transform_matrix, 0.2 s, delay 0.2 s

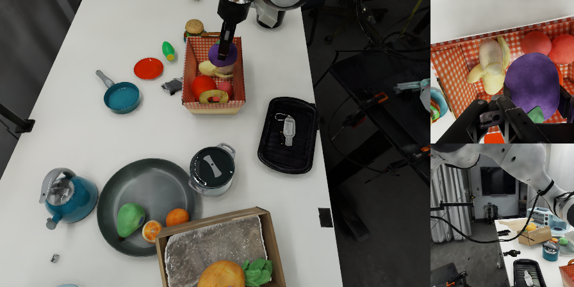R 578 -374 158, 14 -6 -99, 58 82 4, 51. Camera 838 122 677, -19 -41 -89, -90 43 0
matrix: -0.804 0.578 0.140 0.578 0.576 0.816 -0.056 -0.374 -0.147 0.036 -0.989 0.158; gripper: 0.051

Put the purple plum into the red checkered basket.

matrix: -0.790 0.589 0.169 0.579 0.588 0.806 -0.062 -0.375 -0.173 0.050 -0.984 0.118; gripper: 0.011
